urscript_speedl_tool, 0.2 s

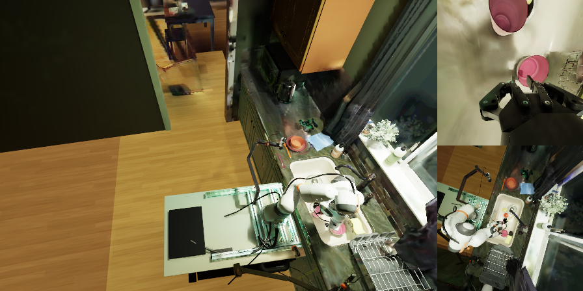R 889 1824 578, 20 98 0, 96 -20 19, 36. Camera 1702, 0 80 60, 100 0 0

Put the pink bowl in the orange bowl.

speedl(in_tool([0.008, -0.006, 0.080, 0.01, 0.03, 0.00]), a=5)
rq_move(148)
